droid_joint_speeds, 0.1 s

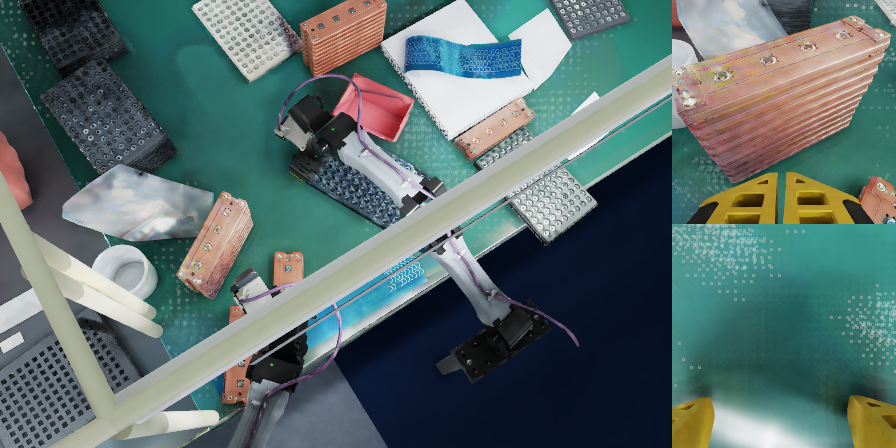R joints 11 154 142 -58 -5 -14, 575 -179 13, 31 15 -94, 44 -90 0, 65. L joints -48 90 51 1 -47 -28, 354 95 156, 90 8 -42, 8 -100 -2, 0. Camera 58 72 1349, 25 -16 -96, -53 -85 0

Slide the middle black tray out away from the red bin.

[-0.01, -0.10, -0.06, -0.22, 0.04, -0.06, 0.29, 0.00, 0.00, 0.00, 0.00, 0.00, 0.00, 1.00]
